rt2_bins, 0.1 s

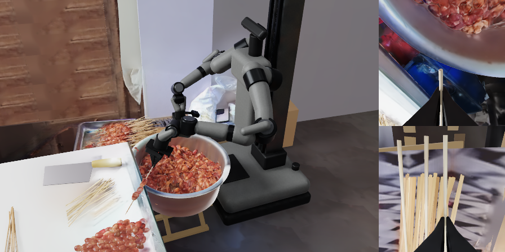R 228 -335 252, 0 -2 -100, 2 100 -2, 2. L 523 223 514, 33 0 -95, -78 57 -27, 2. Camera 825 1505 1601, -28 -78 -56, -94 33 0

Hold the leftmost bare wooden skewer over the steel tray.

0 129 127 129 125 127 128 255 128 126 134 128 127 127 255
